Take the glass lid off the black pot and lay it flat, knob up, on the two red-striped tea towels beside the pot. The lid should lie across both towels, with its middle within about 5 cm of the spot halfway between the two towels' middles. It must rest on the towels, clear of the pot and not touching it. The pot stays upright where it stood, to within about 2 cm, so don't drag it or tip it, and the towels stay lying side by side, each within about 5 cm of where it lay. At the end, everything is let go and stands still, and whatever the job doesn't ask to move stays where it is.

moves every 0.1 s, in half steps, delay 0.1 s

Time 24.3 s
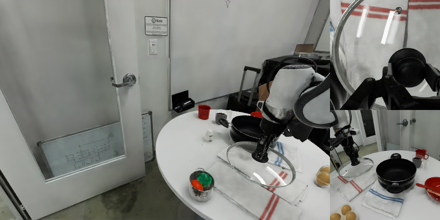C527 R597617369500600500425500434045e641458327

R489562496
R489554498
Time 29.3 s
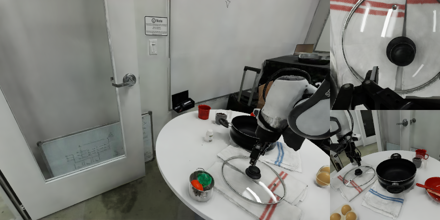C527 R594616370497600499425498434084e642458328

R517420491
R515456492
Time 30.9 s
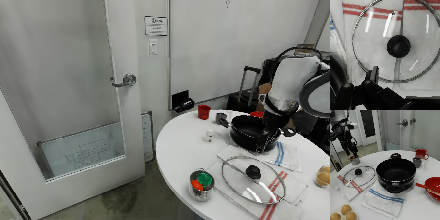C527 R596606369499600499425498433084e646450323

hold
hold
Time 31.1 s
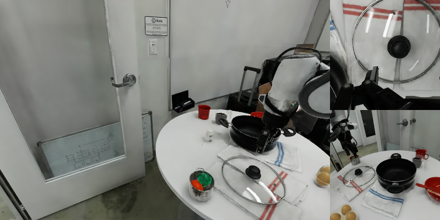C527 R596606369499600499425499434084e646450323

hold
hold
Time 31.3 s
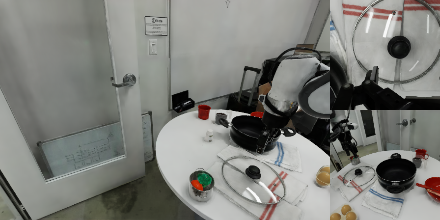C527 R596606369499600499425499434084e646450323

hold
hold
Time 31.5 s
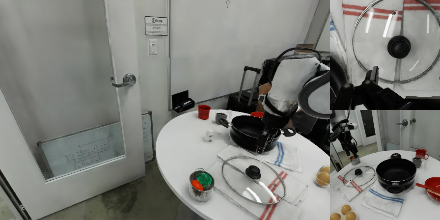C527 R596606369499600499425499434084e646450323

hold
hold
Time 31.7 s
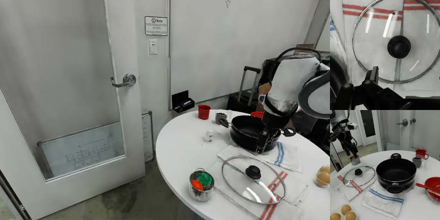C527 R596606369499600499425499434084e646450323

hold
hold
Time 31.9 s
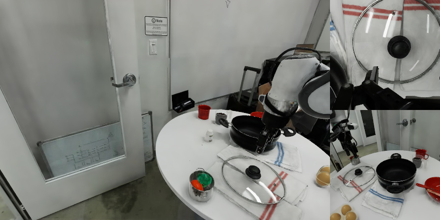C527 R596606369499600499425499434084e646450323

hold
hold
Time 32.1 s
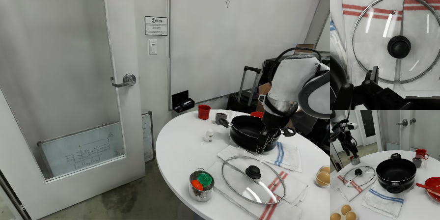C527 R596606369499600499425499434084e646450323

hold
hold
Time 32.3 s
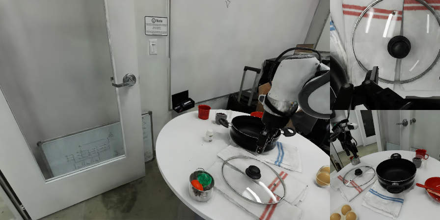C527 R596606369499600499425499434084e646450323

hold
hold
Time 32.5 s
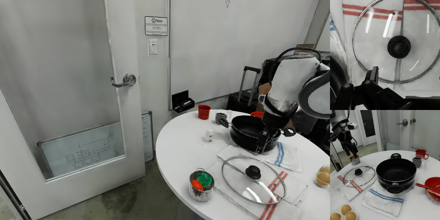C527 R596606369499600499425499434084e646450323

done
